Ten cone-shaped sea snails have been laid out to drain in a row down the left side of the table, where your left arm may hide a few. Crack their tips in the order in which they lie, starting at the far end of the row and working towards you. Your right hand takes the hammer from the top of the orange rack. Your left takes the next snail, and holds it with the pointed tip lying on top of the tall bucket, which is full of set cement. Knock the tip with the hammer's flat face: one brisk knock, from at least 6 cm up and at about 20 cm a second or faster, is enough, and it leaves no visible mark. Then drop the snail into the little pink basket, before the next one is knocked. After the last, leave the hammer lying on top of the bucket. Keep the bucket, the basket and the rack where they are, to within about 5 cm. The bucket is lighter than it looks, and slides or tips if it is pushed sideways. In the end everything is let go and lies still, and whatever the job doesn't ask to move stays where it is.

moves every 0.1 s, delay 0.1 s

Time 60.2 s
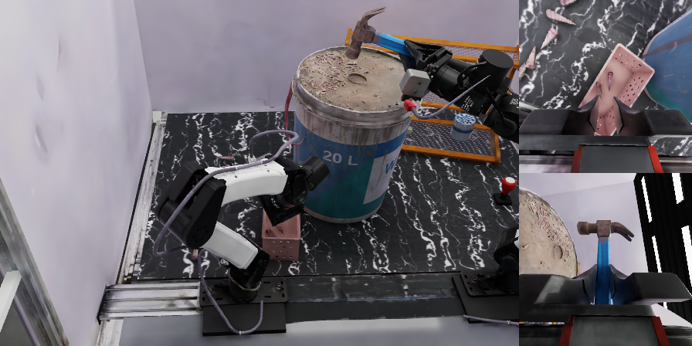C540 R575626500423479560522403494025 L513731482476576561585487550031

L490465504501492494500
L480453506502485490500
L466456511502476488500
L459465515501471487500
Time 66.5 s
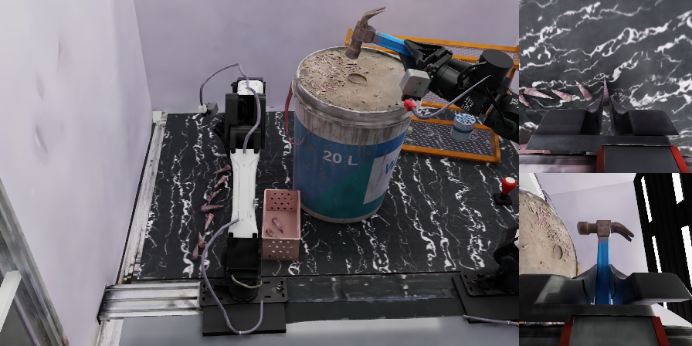C540 R575626500423479560522403494025 L479740559445583512523501597014

L506376477516504488490
L509385471515505487490
L513397465515507485490
L517402462515509484490
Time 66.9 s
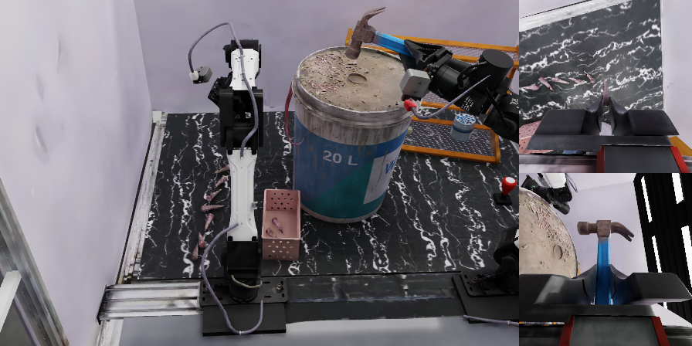C540 R575626500423479560522403494025 L480707554454585526524483596014

L521402459517511484490
L525399458520513483490
L530401454522516483490
L534404452523518483490
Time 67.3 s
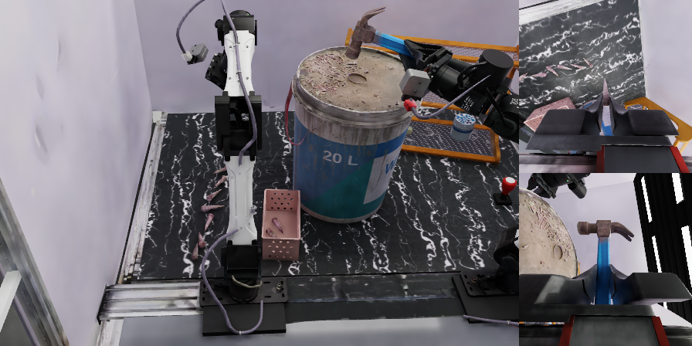C540 R575626500423479560522403494025 L485681544470586542528466590014

L540411450523521484490
L545416450524523484490
L552425449523527485490
L558430449522530485490
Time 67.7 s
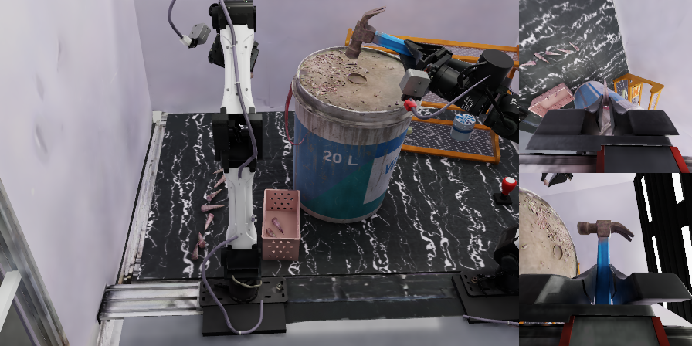C540 R575626500423479560522403494025 L495658530490579561535445576014

L566439451521534486490
L572446452519537486490
L577459454516540487490
L578469457514541487490
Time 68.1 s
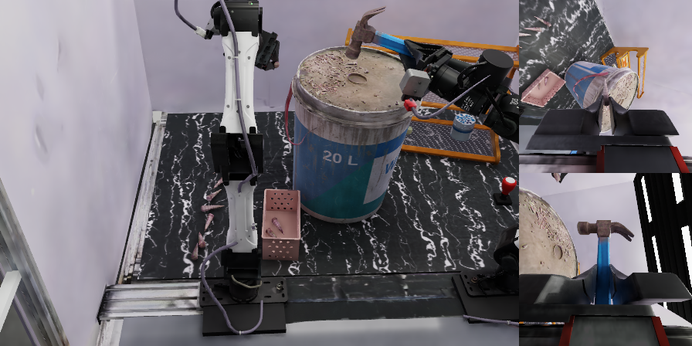C540 R575626500423479560522403494025 L511644516518568571545430555014

L578483463509541488490
L577489468507541488490
L569496475505537489490
L562502479502533490490
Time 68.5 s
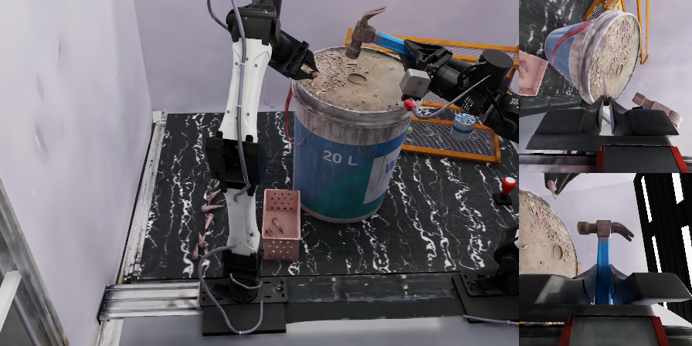C540 R575626500423479560522403494025 L533645505549565558555426538014

L549505484501526492490
L539504487500520493490
L527503493500514495490
L520503497500511496490
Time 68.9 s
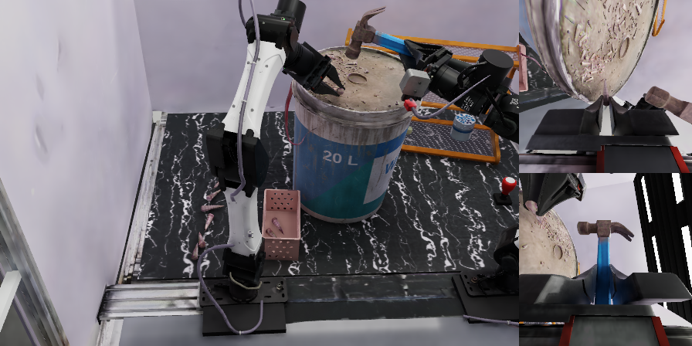C540 R575626500423479560522403494025 L546652499562567540560426531014

L515499499501508496490
L511499499501507496490
L510501499500506497490
L508503499499505498490
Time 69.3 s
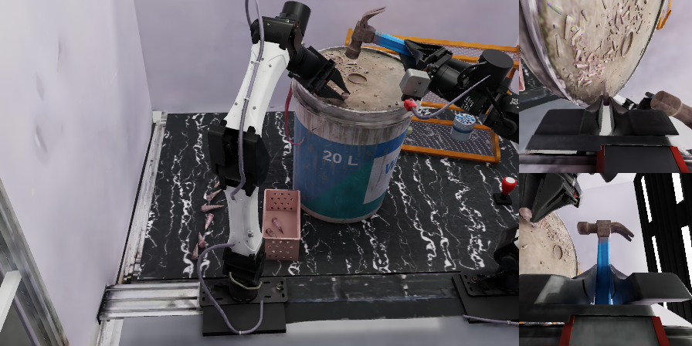C540 R575626500423479560522403494025 L549654499565567536560426530014

L507502499499504499490
L506501499500504499490
L506500499500504499490
L506500499500504499490
L506501499500504499490
L506500499500504499490
L505500499500503499490
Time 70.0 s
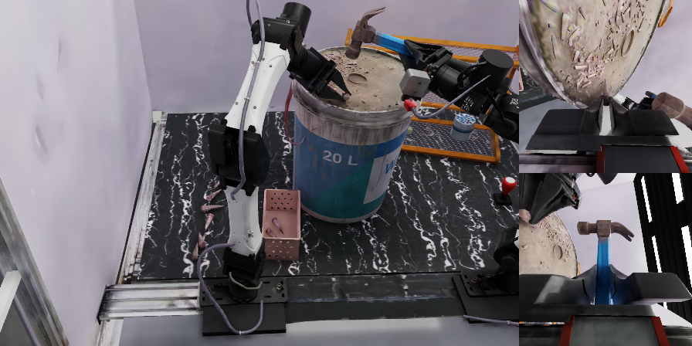C540 R575626500423479560522403494025 L549654499566567534560426530014

L504499499
L502498500
L501497500
L501497500
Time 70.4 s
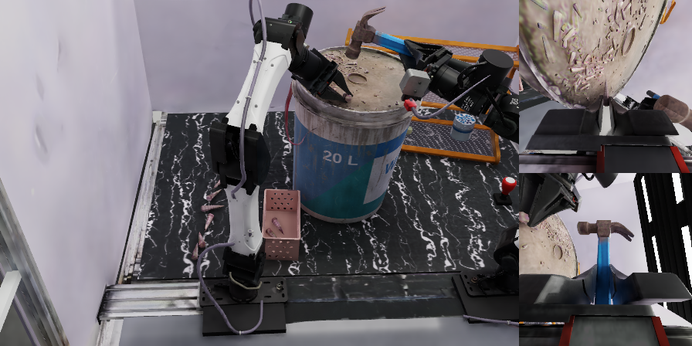C540 R575626500423479560522403494025 L551655499567567532561426529014

L501497500
L501497500
L500497500
L500497500
L500497500
L500497500
L500497500
L500497500
L500497500
L500497500
L500498500
L500498500
L500498500
L500498500
R491500500 L500502500
R482500501499500500490 L500506500
R482500501 L500506500
R487499500 L499506498
R495541499490500481490 L498505498
R500582499481501463490 L498505498
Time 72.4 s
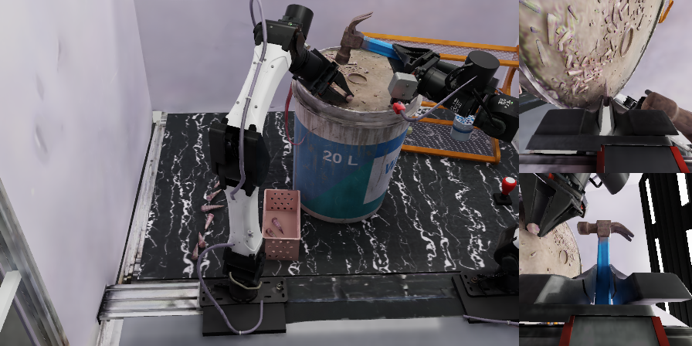C540 R570629501422482560519402496025 L551655499568566533560425527014

R500573499483501467490 L498505498
R500551499489501477490 L498505498
R509485496504501506490 L498505498
R517440494514502525490 L498505498
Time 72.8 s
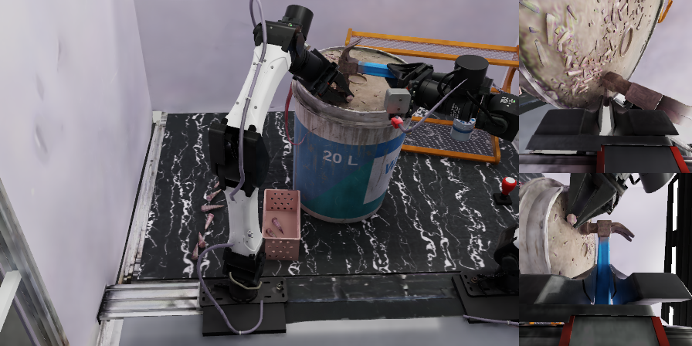C540 R570641502421503561501400506025 L551655499568565533560424527014

R517442494513502525490 L491495495500497501490
R515449493511501521490 L483485492502495500490
R512470495507501513490 L467471483505487499490
R506489498503501506490 L452456476508481498490
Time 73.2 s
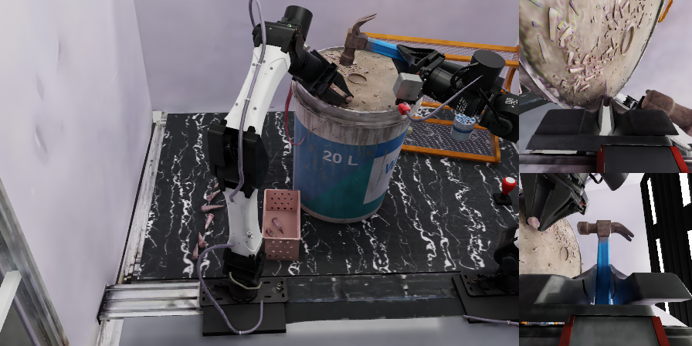C540 R572627500422482560519402496025 L550655498568566534560425527014

L443458472508474498490
R500505502 L441468470505470499490
R500506502 L447501473495468502490
R500506501 L451526480486467503490
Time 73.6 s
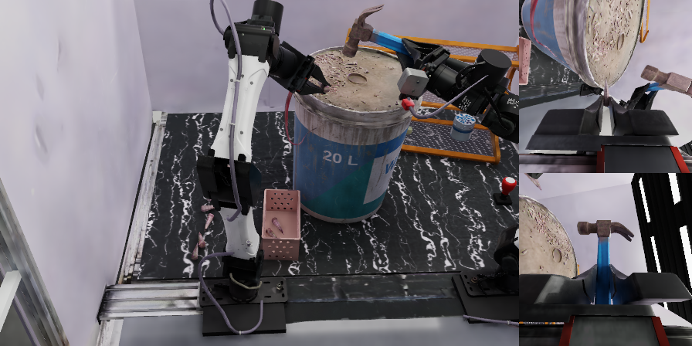C540 R573625500423478560523403494025 L534643489559560554550420533014

R501503501 L458555489477468504490
L461569495472468505490
L469580499470472506490
L473583502469474507490
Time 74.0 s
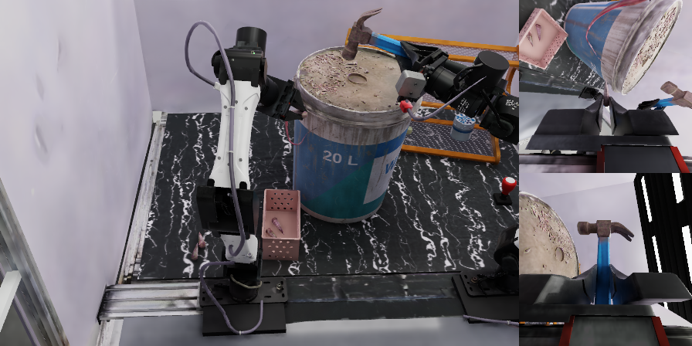C540 R573626500423479560522403494025 L523658482541573554539432562014

L479587506470478509490
L483588510471481510490
R501498499 L488588514474485511490
L492588517477488512490
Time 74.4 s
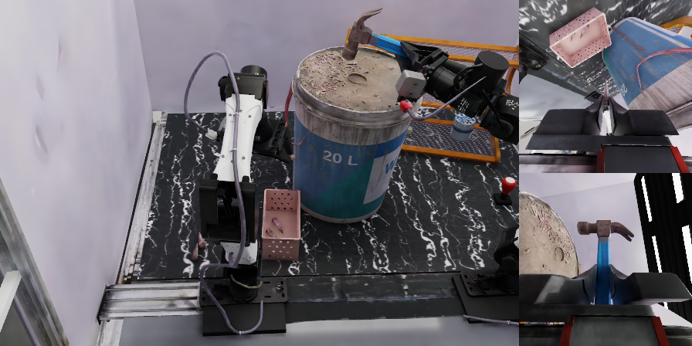C540 R573626500423479561522403494025 L517687480526592530530463588014

L496579518484492511490
L497570518489494509490
L497549517497495506490
L497533516501496504490
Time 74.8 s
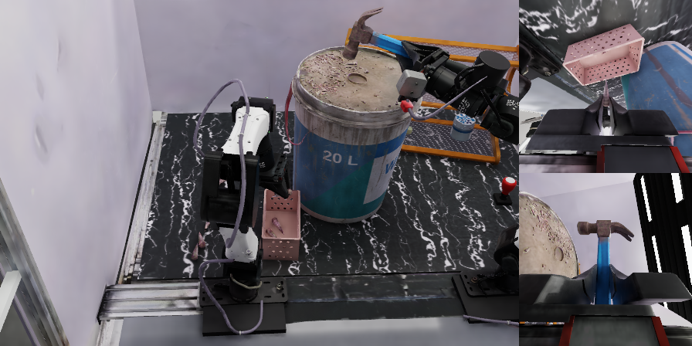C540 R574626500423478560523403494025 L517713481516598508527487596014

L498517513503497503490
L498508510503498503490
L498504507501498503490
L497503504500499503490
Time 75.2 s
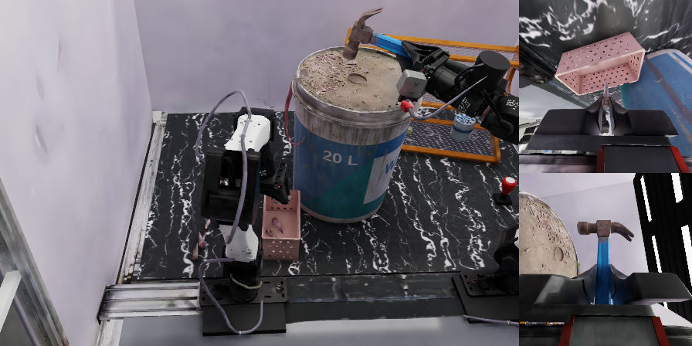C540 R574626500423478560523403494025 L517719484515598511525485596014

L496503502499499503490
L496503501499499503490
L497503501
L498502500
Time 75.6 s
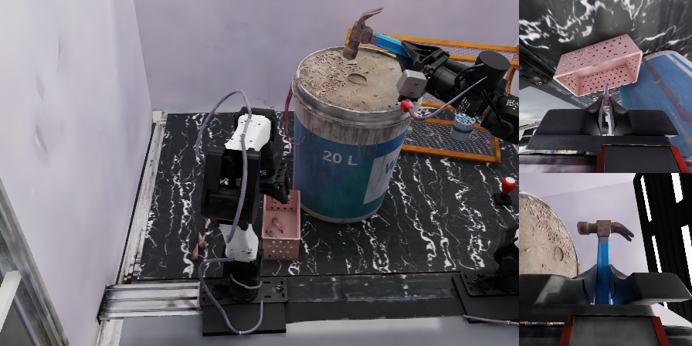C540 R574626500423478560523403494025 L517719484514598511525485596014

hold
hold
hold
hold
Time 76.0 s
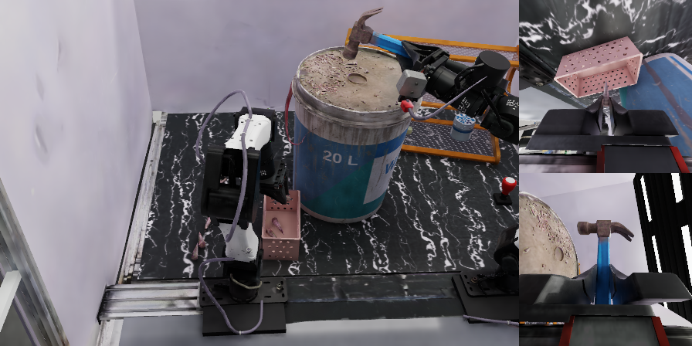C540 R574626500423478560523403494025 L516720485512599511525486596014

hold
L500511500
L499523500
L499533499
L499536502
L500522506502500499518
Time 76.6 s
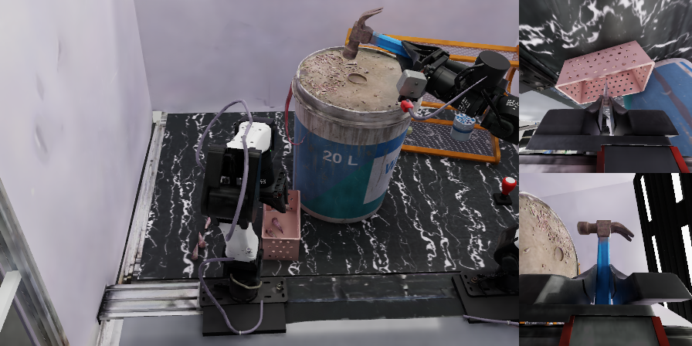C540 R574626500423478560523403494025 L516727482512599508525489596014

L501510509503500499518
L501500510504500499517
L500499506503500499500
L500499504
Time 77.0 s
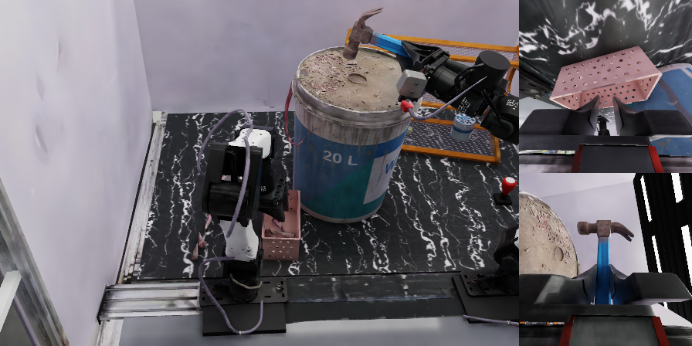C540 R574626500423478560523403494025 L516732483512599509525488596031

L500499503
hold
L499495502
L498490502500499501500
